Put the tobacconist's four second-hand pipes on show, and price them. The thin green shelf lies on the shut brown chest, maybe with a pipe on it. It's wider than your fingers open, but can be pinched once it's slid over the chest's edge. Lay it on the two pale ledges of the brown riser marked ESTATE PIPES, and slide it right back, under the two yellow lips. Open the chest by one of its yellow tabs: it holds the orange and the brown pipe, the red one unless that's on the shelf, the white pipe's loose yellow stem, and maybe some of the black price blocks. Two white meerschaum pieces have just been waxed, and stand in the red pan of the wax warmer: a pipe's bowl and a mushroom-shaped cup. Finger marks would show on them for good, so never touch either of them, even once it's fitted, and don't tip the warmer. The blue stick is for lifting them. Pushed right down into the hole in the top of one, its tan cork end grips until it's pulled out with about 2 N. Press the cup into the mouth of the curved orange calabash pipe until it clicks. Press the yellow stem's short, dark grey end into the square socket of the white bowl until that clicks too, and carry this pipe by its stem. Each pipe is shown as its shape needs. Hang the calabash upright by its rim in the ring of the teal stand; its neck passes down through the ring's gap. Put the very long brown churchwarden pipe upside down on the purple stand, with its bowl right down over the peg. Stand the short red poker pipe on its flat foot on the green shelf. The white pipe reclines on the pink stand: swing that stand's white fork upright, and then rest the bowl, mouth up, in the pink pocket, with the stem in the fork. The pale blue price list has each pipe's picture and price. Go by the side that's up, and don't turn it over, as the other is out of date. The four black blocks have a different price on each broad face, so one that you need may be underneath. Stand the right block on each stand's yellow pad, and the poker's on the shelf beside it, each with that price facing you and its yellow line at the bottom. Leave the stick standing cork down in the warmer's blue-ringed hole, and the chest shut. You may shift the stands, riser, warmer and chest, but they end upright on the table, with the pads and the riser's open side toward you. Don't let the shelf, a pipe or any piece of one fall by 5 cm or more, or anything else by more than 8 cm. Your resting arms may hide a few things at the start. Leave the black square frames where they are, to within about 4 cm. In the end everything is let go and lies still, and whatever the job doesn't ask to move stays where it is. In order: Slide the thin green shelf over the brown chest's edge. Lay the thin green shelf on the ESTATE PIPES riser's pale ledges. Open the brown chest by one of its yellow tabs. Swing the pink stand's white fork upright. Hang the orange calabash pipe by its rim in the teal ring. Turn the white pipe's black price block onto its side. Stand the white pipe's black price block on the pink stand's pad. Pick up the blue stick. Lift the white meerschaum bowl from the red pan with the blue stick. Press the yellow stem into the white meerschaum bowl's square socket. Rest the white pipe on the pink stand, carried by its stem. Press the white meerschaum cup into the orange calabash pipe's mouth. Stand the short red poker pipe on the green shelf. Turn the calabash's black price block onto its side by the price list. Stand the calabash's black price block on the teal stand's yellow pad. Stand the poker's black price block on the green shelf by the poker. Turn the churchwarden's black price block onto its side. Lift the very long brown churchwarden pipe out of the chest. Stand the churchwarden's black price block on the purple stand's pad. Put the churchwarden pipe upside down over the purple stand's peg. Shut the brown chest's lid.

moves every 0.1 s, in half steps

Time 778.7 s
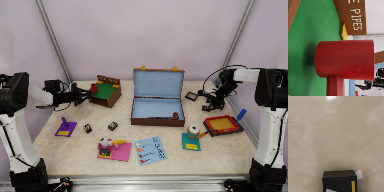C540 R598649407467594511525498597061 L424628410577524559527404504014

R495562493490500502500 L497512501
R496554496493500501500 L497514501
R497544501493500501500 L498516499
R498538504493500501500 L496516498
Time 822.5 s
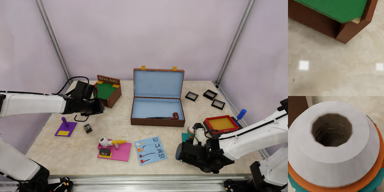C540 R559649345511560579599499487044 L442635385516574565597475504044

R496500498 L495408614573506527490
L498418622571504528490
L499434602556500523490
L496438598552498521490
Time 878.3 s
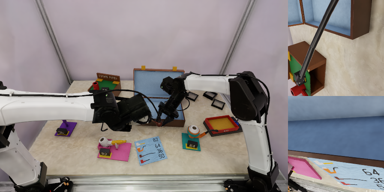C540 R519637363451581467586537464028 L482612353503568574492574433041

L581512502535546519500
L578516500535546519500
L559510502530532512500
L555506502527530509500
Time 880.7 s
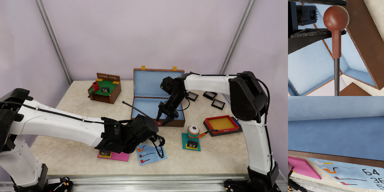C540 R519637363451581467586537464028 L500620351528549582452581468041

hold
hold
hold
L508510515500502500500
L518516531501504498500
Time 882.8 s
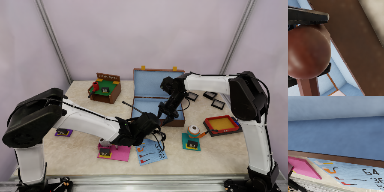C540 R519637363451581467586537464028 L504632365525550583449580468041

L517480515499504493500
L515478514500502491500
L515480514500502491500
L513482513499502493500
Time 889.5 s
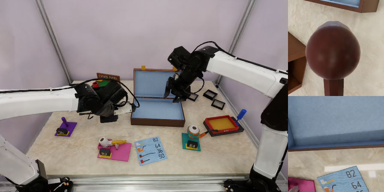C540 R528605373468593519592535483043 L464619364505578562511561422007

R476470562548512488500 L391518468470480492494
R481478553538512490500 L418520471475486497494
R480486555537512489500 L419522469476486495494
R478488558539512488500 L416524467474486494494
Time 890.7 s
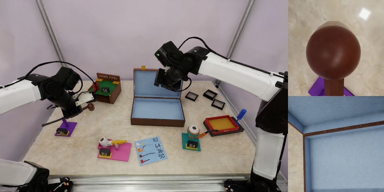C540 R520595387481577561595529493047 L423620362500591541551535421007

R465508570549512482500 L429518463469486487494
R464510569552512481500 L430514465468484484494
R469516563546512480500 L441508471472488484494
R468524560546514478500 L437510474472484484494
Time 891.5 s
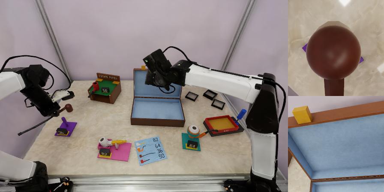C540 R512593399490551585598520499047 L399622360502597522574513434007

R458518566560516478500 L444520477466472474494
R454520566562516477500 L453522477464468473494
R457518561560518478500 L480526477473482478494
R462514555555518483500 L496526476482492482494
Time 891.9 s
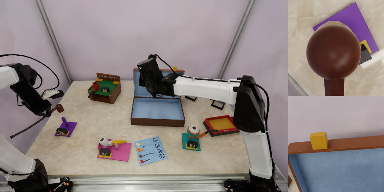C540 R505595408495530595599511502047 L388624361506599513584502446007

R470510543549518486500 L506524474488500488494
R483510525536516491500 L512518477490502488494
R487512518530514493500 L512524475490502488494
R489518513525514494500 L512528475487502489494
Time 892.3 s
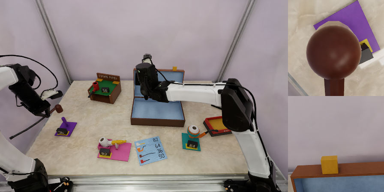C540 R502593413498514599600506501047 L388625361507599513585501447007

R487528513521512493500 L513532473487502489494
R487540513520512492500 L512532475489504490494
R485540513518512491500 L512534475489504490494
R487530513519512494500 L512532477489504490494
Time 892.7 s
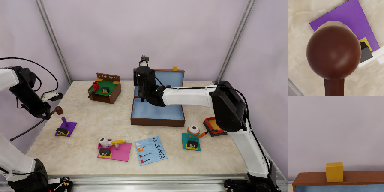C540 R500594415500505600600502500047 L388627360508599511585499447007

R490524511517512497500 L512530479489504490494
R495518506513510500500 L512526479491504491494
R499516502510510503500 L513524478491502491494
R500518500507510504500 L513520478491502491494
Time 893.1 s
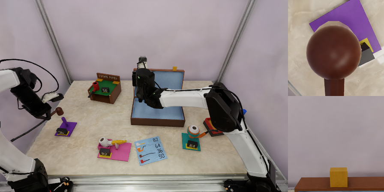C540 R498593416500500600600500500047 L388628360508599511585499447007

R500524500503510504500 L513518478491502491494
R500528500503508504500 L513516478491502491494
R498530499501506503500 L513516478491502491494
R496524498 L512514479491502491494
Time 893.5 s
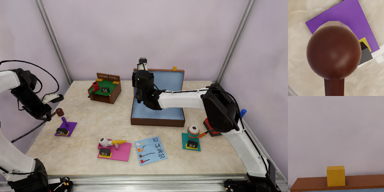C540 R499595417504498600600501496047 L388629359509599510585498447007

R497512496 L509508487495502493494
R497502496 L506506492496502496494
R499498497 L504504491496502496494
L504504493
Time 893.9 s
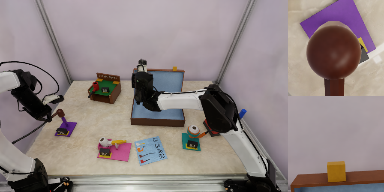C540 R498596416504498600600502496047 L389630358511599509584495446007

L504502493
L503500495
hold
hold
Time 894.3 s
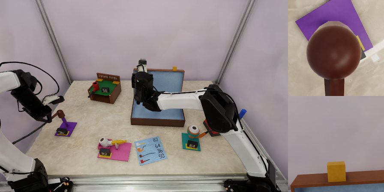C540 R498596416504498600600502496047 L389630357512599508584494446007

hold
hold
hold
hold
hold
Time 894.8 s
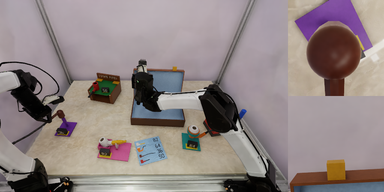C540 R499597416504498600600502496047 L389630357512599508584494446007

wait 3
R501496516 L499502502
R503496535 L499504502
R502494550 L499508502
R497494561 L499510502
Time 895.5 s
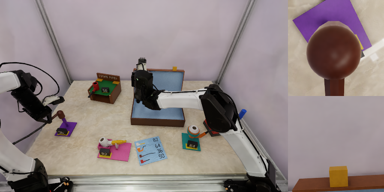C540 R498594418504497600600503496047 L389631357513599507584493446007

R500508567 L498510504
R499524564 L496510507
R498530546496498494500 L495506511
R493524537 L494506513505500503494
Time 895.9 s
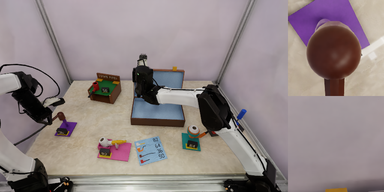C540 R499594426505497600600503495047 L390632356513599506584492446007

R493518532 L494506513505500503494
R493510532 L494508513
R498510535 L494508513
R501514534 L494508513
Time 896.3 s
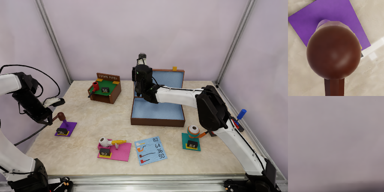C540 R498594428504497600600502496047 L390633356513599506584492446007

R501516534 L494510513
R500518531 L495512511
R498518530 L496514509
R498516526 L496514509
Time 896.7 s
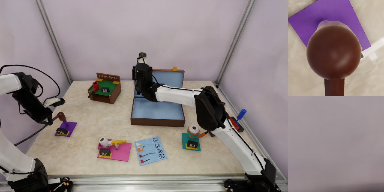C540 R498594431504498600600502496047 L390633356513599506584492446007

R500516522 L496514507
R500516518 L496514507
R501514516 L495514506
R502514514 L495512506
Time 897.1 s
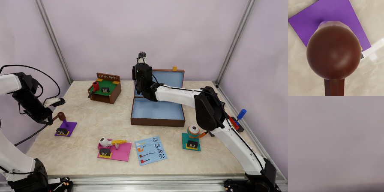C540 R498595432504498600600501496047 L390633356513599506584492446007

R500512513 L495512506
R501512512 L495512506
R502508510 L495512506
R500504504 L495512506
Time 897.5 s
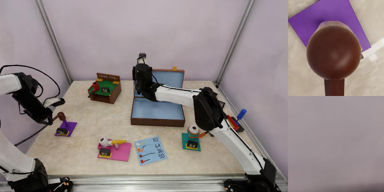C540 R498596434504498600600501496047 L390633356513599507584492446007

L495512506
L495512506
L495512506
L495512506
L495496511504500504494
L493480514507500504494
L492482516507500504494
L488486519505498503494
L489490517
L491494513504500502494
L492496512
L492496512
L492496512
L492496512
L492496512
L492496512
L492496512
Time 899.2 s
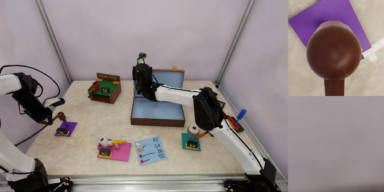C540 R498596434504498600600501496047 L390633356514599507584492446007

L493496510
L495496506
L498494504
L499492502
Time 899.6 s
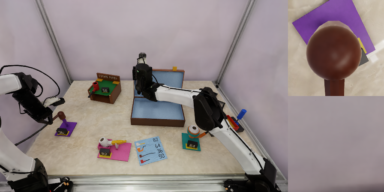C540 R498596434504498600600501496047 L389633358514599508584493446007

L499492502
L500494500
L501496498
L501498498
L501498498
L501498498
L501498498
hold
L502498496
L501498498
hold
L502498496
L503498495
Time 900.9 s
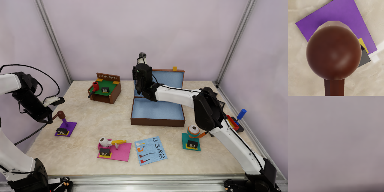C540 R498596434504498600600501496047 L389633358513599508584494446007

L503502495
L503506495
L503512495
L503516495
L502518496
L502522496
L502524496
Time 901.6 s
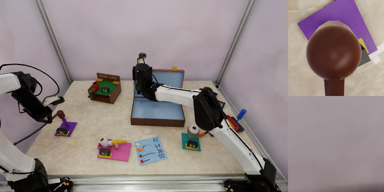C540 R498596434504498600600501496047 L389632358512599509584495446007

L502526496
L502524496
L502522496
L502520496
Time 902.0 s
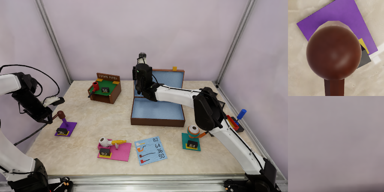C540 R498596434504498600600501496047 L389633358512599509584495446007

L503520495
L502518496
L501512498
L500508500
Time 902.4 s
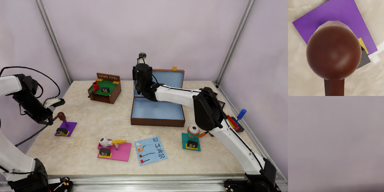C540 R498596434504498600600501496047 L389635357513599509584494446007

L500506500
L501504498
hold
hold
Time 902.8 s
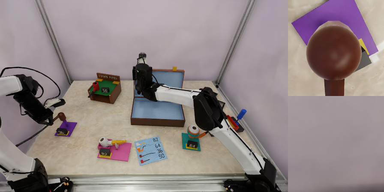C540 R498596434504498600600501496047 L389635357513599508584493446007

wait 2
L500504500
L499508502
L499512502
L498516504
L498516504
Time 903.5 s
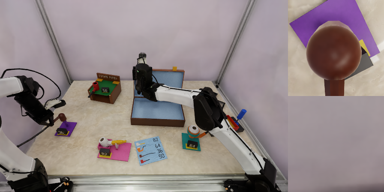C540 R498596434504498600600501496047 L389637357513599508584493446007

L498516504
L499514502
L499514502
L499512502
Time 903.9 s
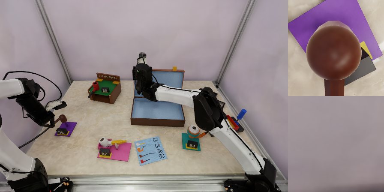C540 R498596434504498600600501496047 L389640357513599508584493446007

L499510502
L499508502
L500506500
L501506498
L501506498
L501506498
L501506498
L501506498
L501506498
L499506497
L501506498
L499506497
L501506498
L501506498
R500500500500500500495 L501506498498500499522
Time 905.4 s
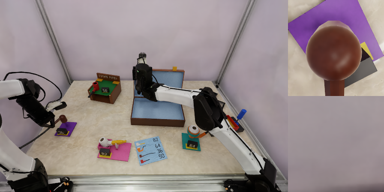C540 R498596434504498600600501496047 L389640357513599508584493446007

R500500500500500500495 L501506498498500499522
R500500500500500500492 L499504497498498499519
R500500500500500500492
R500500500500500500492 L498494504
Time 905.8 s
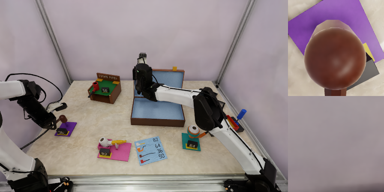C540 R499596434504498600600502496037 L389642357513599507584493446027

R498500499500500500492 L499494502
R498500499500500500492 L499494502
R498500499500498500492 L499494502
R499500502500498500492 L499494502
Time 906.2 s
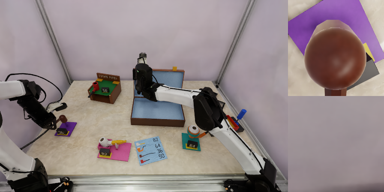C540 R499596434505498600600502495027 L389642357513599507584493446027

R497500501500498500492 L499494502
R496500500500498500492 L499494502
R494500499500498500492 L499494502
R496500500500498500495 L499494502
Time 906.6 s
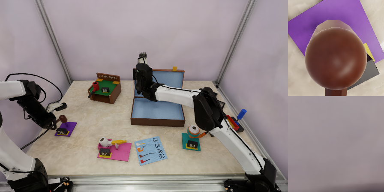C540 R499596434505498600600502495022 L389642357513599507584493447027

R496500500500498500495 L499494502
R497500501500498500506 L499494502
L499494502
L500496500
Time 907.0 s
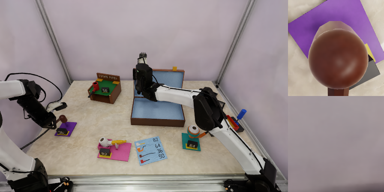C540 R499596434505498600600502495022 L389641358513599508584493447027

hold
hold
hold
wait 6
R499504470487500498508 L500476500
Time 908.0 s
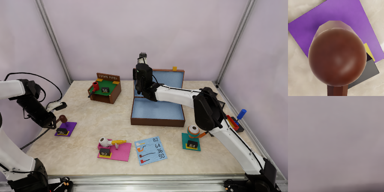C540 R499596434505498600600502495022 L389641358513599508584493447027

R501510440476502499500 L500454500
R504510442476502499500 L500454500
R507512419470506498500 L501450498
R505512400468508497500 L504456491
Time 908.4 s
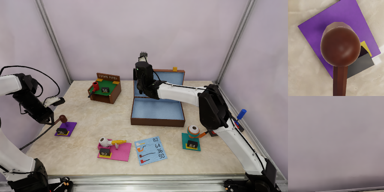C540 R499596431502505600600503498022 L388634359512599510584495447027

R508514408471510495500 L504470491
R507520394470510494500 L506468487506494496500
R510526389470510494500 L511470478518486495500
R509526404474510494500 L512476479517486493500
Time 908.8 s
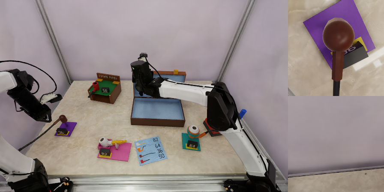C540 R498595421502517599600504497023 L388628358512599513586497448027

R511532396473510491500 L522480469522482491500
R511538392472508493500 L528488467524480487500
R512536408475506492500 L526500470517484488500
R511544401473506491500 L525496472523480489500
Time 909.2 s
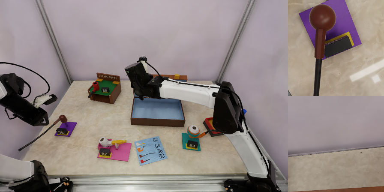C540 R498597410503527596600504495023 L391624350512596525590500457027

R510548398472504493500 L525498477529480487500
R511542414477504493500 L521510479521484488500
R510550411473504496500 L520506481526482488500
R508556411472502497500 L521506490530480488500
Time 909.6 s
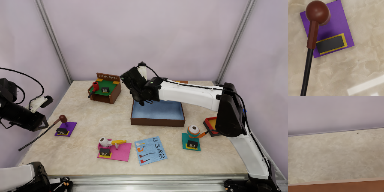C540 R498602398505538592600502494022 L394622344511592539594503466027

R507568405469502500500 L525514481534476486500
R505576404467500499500 L526510479537474487500
R503584408464498500500 L526506484538474485500
R500590413464498500500 L525510486538476485500
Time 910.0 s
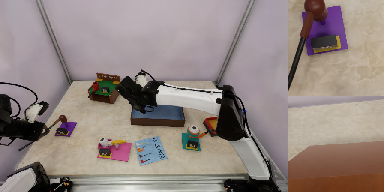C540 R497611386504551586600501494022 L398623338508583556598504480027

R500594424466498501500 L525514486537476483500
R498596432467498504500 L525514486537476483500
R498598445472500502500 L520510496527484486500
R497598456475500501500 L513506506515492487500
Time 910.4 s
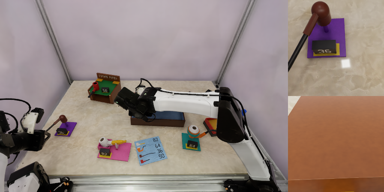C540 R497625376502567574600501496022 L401623334502570571600504493027

R496570471486502502500 L508510511504498488500
R496558485490504502500 L505512512500502491500
R498542495496504503500 L505512512499504493500
R500536500499502502500 L504510511499504493500
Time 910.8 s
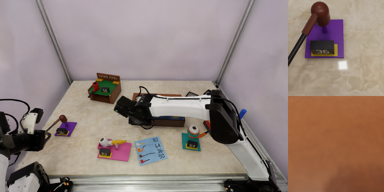C540 R497637372503576565600500496022 L402624334503570571600501495027

R500520504 L501508512
R501516507504502502500 L499502511
R502512510504502502500 L497498510
R502514510 L496494507
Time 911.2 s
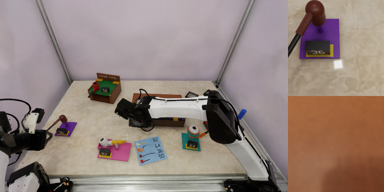C540 R497641371503578562600500496022 L402625335506571570600498493027

R502512510506502501500 L498496504
R503506513509502500500
R503506513509502500500
R503506513507502499500
